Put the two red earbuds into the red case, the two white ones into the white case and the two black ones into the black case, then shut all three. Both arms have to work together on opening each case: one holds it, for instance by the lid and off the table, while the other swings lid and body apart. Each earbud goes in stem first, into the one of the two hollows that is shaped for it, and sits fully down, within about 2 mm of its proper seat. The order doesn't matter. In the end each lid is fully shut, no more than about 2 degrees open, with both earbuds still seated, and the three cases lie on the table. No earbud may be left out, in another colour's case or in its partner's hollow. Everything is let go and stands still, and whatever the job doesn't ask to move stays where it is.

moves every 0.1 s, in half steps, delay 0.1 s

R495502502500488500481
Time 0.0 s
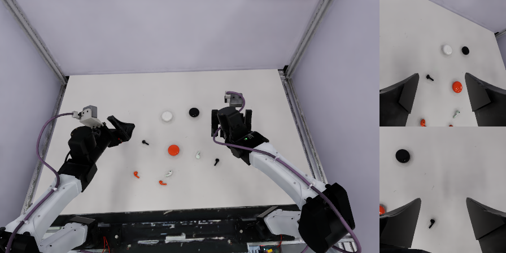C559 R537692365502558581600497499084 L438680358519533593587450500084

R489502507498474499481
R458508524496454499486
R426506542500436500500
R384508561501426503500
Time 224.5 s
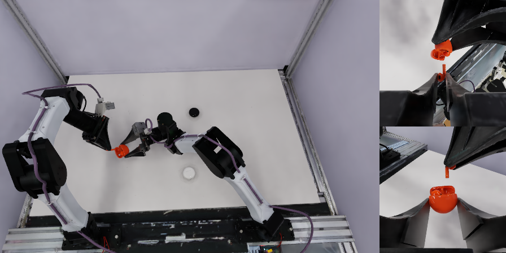C559 R430707343411499454455484588049 L425691344554584496578448466014

L504500495
L504500495
L504498495
L504496495
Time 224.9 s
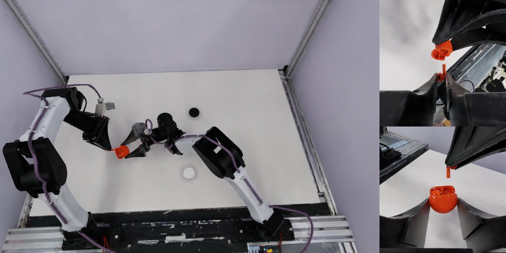C559 R430707343411499454455485588049 L425692344554584495578447467014

L504496495
L504496495
L503496497
hold
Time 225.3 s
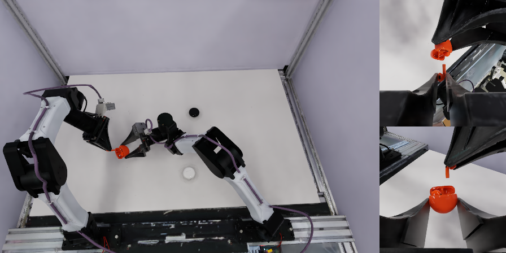C559 R430707343411499454455485588049 L426692344555584495578447467014

hold
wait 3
L499502504502496494490
L499508504503492491490
L504510506503494491490
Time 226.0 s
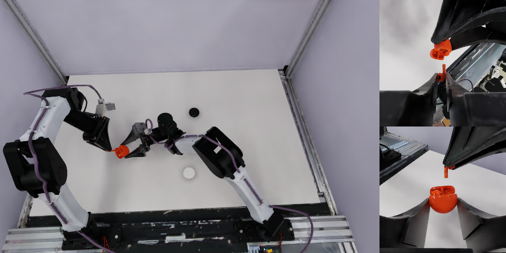C559 R430707343411499454455485588049 L426691344555583494578446468014

L509514510503496492490
L507510517506496496490
L508512520507498498490
L508516520507498498490
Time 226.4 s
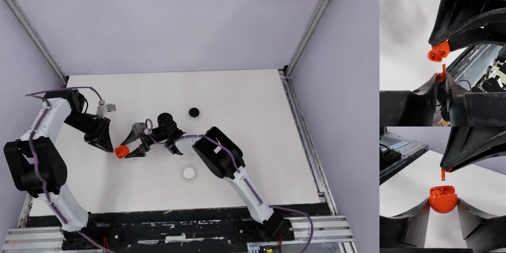C559 R430707343411499454455485588049 L427692343557582494577444469014

L508518520
L511518518
L511518518
L511518518
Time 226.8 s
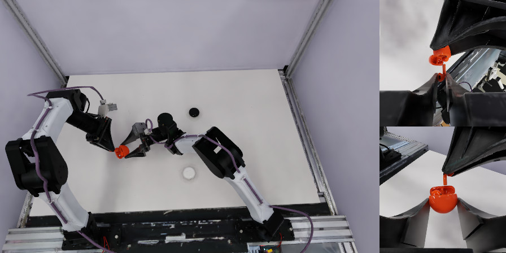C559 R430707343411499454455485588049 L428694345557582495577444469014

L513518517
L513518517
L513518517
L509516516
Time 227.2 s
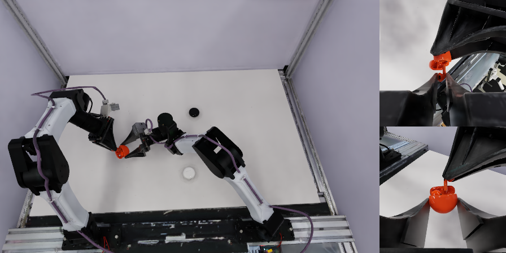C559 R430707343411499454455485588049 L429695346557582495577444469014

L506512513
L503510510
L501508509
L501508509
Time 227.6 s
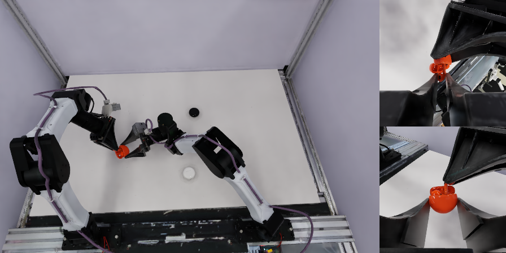C559 R430707343411499454455485588049 L430696346557582495577444469014

L501508509
L501506509
L500504506
L501502504
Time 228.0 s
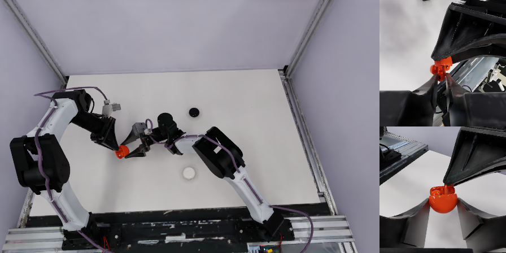C559 R430707343411499454455485588049 L430696347558582496577444469014

hold
hold
hold
hold
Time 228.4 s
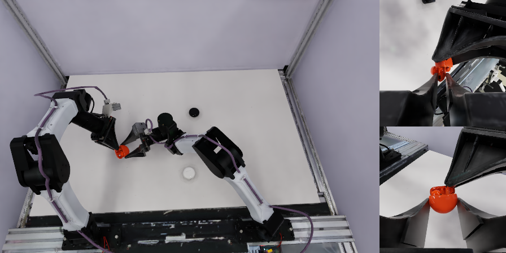C559 R430707343411499454455485588049 L431697347558581496577444468014

L505500498
L511498498499500502490
L514494496
L519490494
L517488493
L515484493
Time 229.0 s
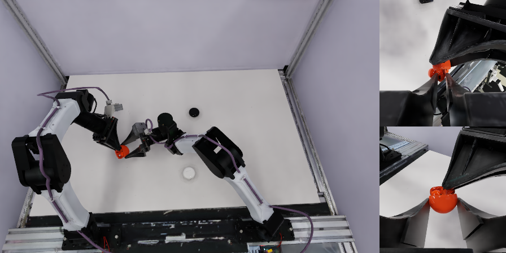C559 R430707343411499454454485588049 L432697347558581495577444469014

L513482494
L511482493
L512484496
L512486496
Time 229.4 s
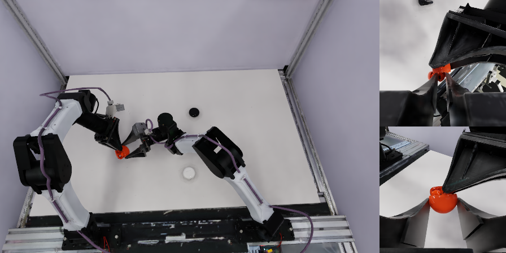C559 R430707342412499453454485587049 L434698347558582495577444470014

L511488498
L511490499
L506492502
L501496504504500501490
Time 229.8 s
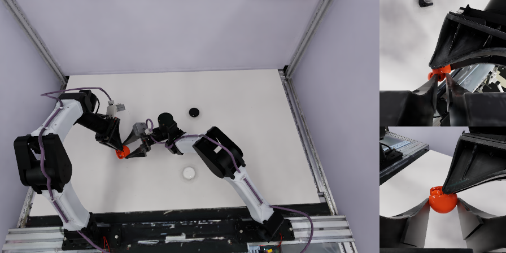C559 R430707343412499453454485587049 L434698348557582496577444470014

R496500501 L501496504
L496498505
L494500506
L494500504
L494500504
L496500505
L497500503
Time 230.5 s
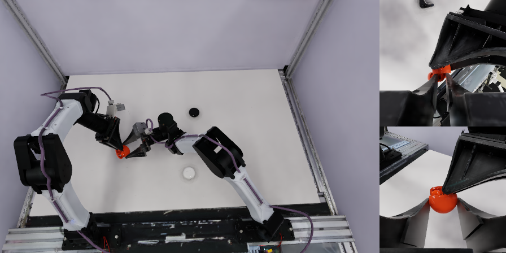C559 R430707343411499454455485588049 L434699348557582496577444470014

L495500502
L495500502
L495500502
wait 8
R499498496
R499498496
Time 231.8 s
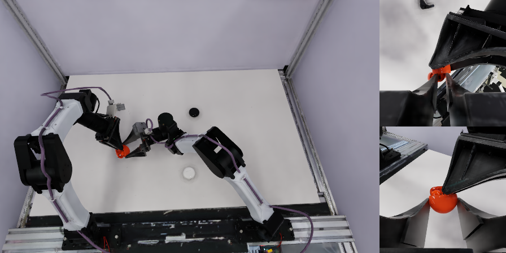C559 R430707343411499455455485588049 L434699348557582496577445469014

R499498496
R499498496
R499498496
R499498496
R499498496
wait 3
L502498501500500500514
L502498501500500500508
L502500501500500500507
hold
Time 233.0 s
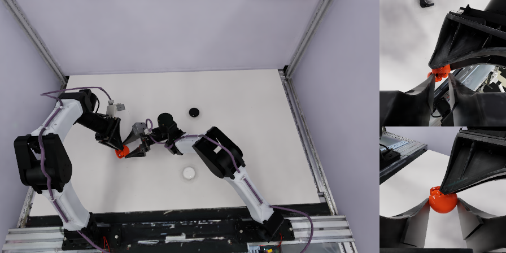C559 R430707343411499455456485588049 L434698348557582496577445469023

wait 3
L496496499
L491492495
L485482488
L479474482
L467462474
R503502503 L459448467
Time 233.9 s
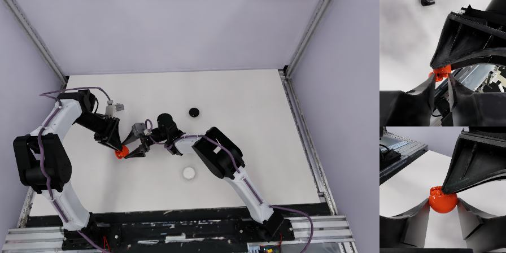C559 R429707342411499454455484588049 L433698347557582495577444470022

R507502509 L464452470
R508502513 L475458474
R507502515 L487468476
R506504513 L495476479
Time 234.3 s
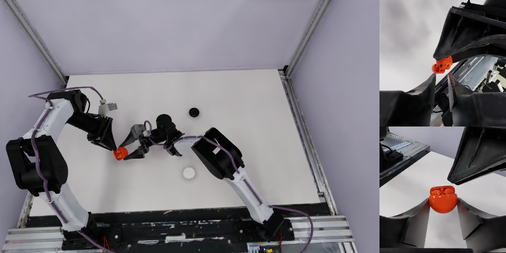C559 R429707341412498453454484587049 L428695346558581497577444470022

R505504510 L494476481
R502504507 L495476483
L494478485
L495484490
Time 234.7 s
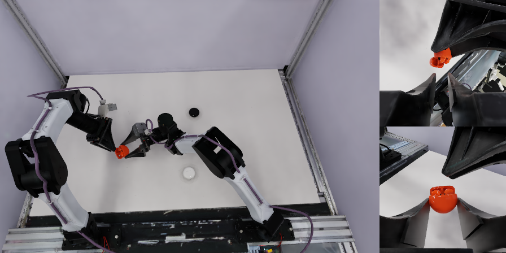C559 R430707343411498454455484588049 L428693345558581496577444469022

R499502497 L498494495
R499502497
R499502497 L498506499
L499506502
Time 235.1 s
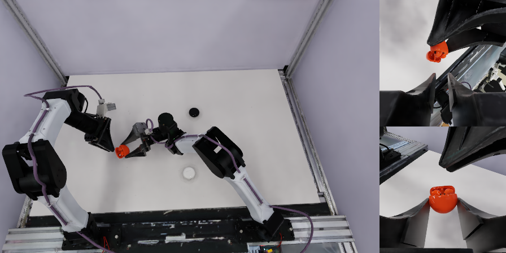C559 R430707343411499454455484588049 L428691343557582497577445468022

L499504502
L499504502
L499504502
L499504502
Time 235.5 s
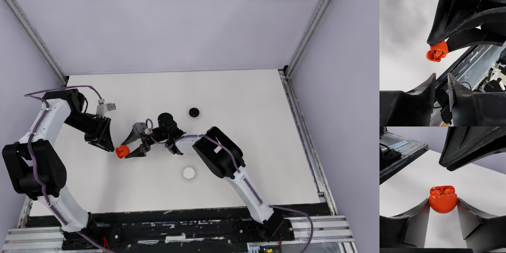C559 R430707343411499454455485588049 L428691343557582497577445468022

L500504500
L502504501
L502504501
L502504501
L502504501
L502504501
L502504501
L502504501
L500504500
R500500487501496492490 L491504484498496499500
R504502476501494485490 L481504468
R514510431500488475490 L464504439498492499500
R523502390502484471490 L452494420503492499500
R539510357503480467490 L453484422508494501500
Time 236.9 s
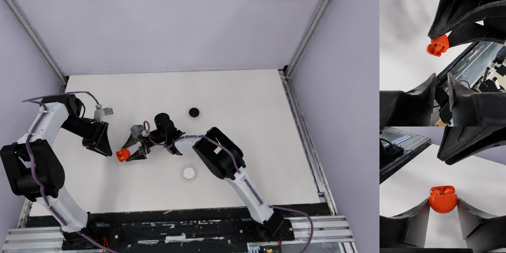C559 R431711339412505452452491587049 L424694339558581495578443474022

R546528349502480465490 L458482432512498502500
R547556389502482465490 L478486454508502503500
R550578430500486464490 L492494468
R546586476511494457490 L499494478497506501500
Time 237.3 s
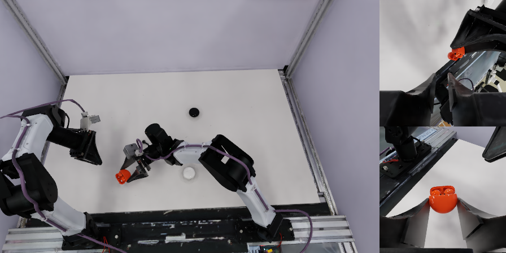C559 R434712317421518442440497580049 L418692331558582502579444475022

R545582499521500452490 L502494482
R539564509525500458490 L502494482
R534550512525500464490 L502494482
R536548506520498467490 L503494484
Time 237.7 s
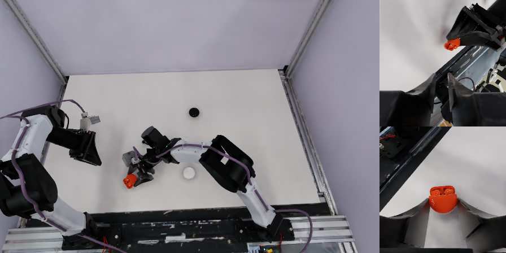C559 R439721318426537444440501580049 L418692330558582501579445474022

R535544504519498471490 L502494488
R527534501518498472490 L503494492
R523530500517498474490 L501496496
R520528496516498474490
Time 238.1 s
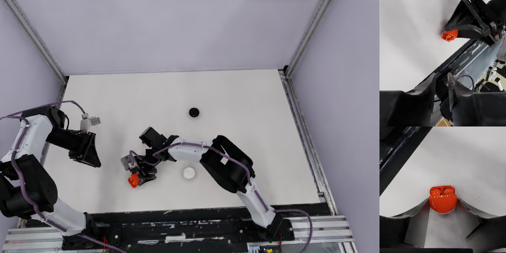C559 R442725320431551448440501580049 L418692329557582499579444474022

R521528495514500473490
R519524494507500479490
R517522493503500484490
R517518495499498489490
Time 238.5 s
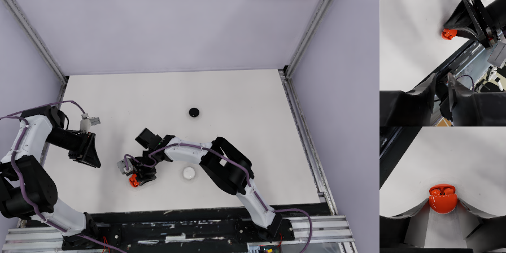C559 R443727320436560452440500580049 L418691328557582499579444474022

R512514496500498494490
R508510496
R508512496
R506510494
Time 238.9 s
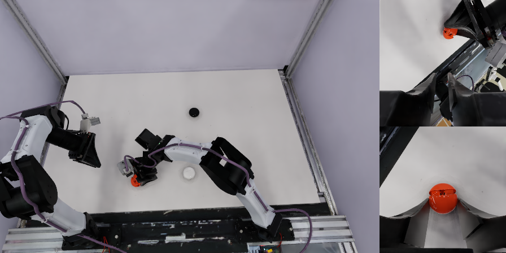C559 R444728320438562453440501580049 L418691328557582499579444474022

R506510496
R504508495
R503508497
R503508497
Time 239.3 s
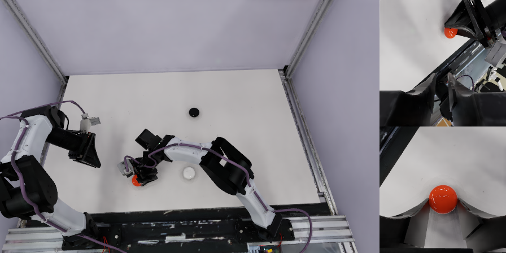C559 R444728320438563453440501580049 L418691328557582499579444474022

R503506497
R503504497
hold
hold
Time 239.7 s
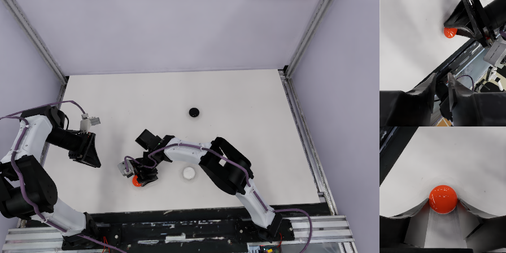C559 R445729320439563452440502580049 L418691328557582499579444474022

R501502498498500499514
R501502498498500499513
R501502498498500499513
hold
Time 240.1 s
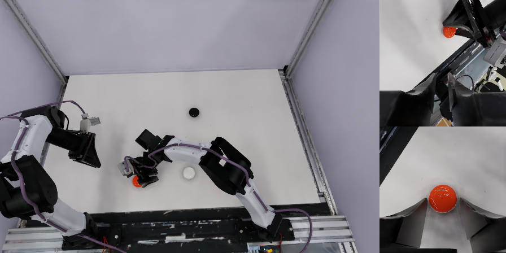C559 R445729320439563452440502580061 L418691328557582499579444474022

hold
hold
hold
R501486498
R501470498
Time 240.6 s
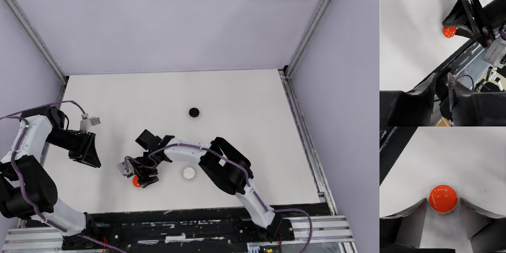C559 R445729320439563452440502580061 L418691328557582499579444474022

R500440500
R496406501
R492398510502514505500
R494400513504526508500
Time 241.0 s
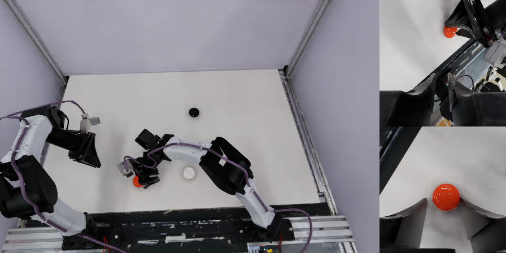C559 R446728319441564451440506580061 L418691328557582500579445474022

R510406533504550506500
R523418557503570503500
R537428589504582501500
R545432621505590504500
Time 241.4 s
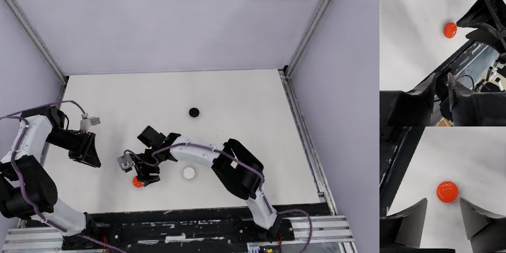C559 R449719319435564460455509589061 L418691328557582500579445474022

R557436647507594505500
R568440659509594505500
R571444656509588505500
R574448653509582505500
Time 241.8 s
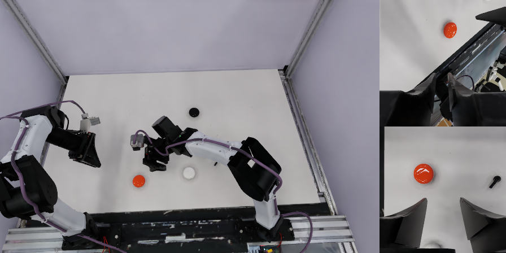C559 R459715337427567488494511599061 L418691328557582500579445474022

R577452650509578505500
R580456646511576504500
R582458647511574504500
R582456649513574505500
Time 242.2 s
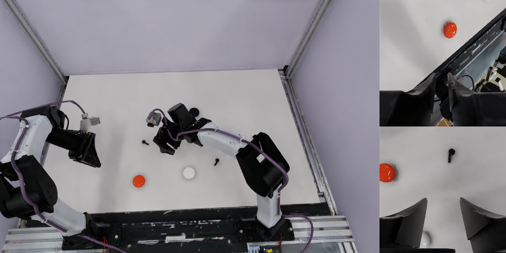C559 R472715356429570512528512595061 L418691328557582500579445474022

R581456651513574505500
R579458657515574505500
R577464662516578503500
R582478662512582502500
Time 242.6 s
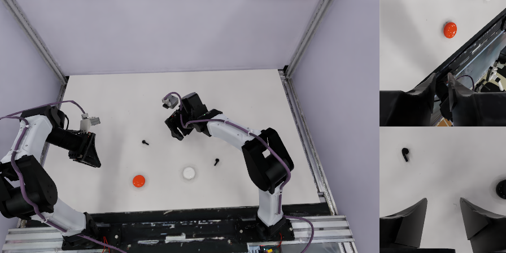C559 R485713374438571533557511582061 L418691328557582500579445474022

R582490653511588499500
R582492647511592499500
R571496624510594497500
R563500605510594497500
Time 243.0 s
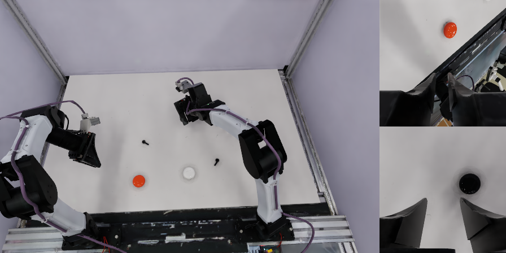C559 R496717393456572553582509556061 L418691328557582500579445474022

R552500575510586497500
R543500553510576497500
R530500536510556497500
R517500529511538498500
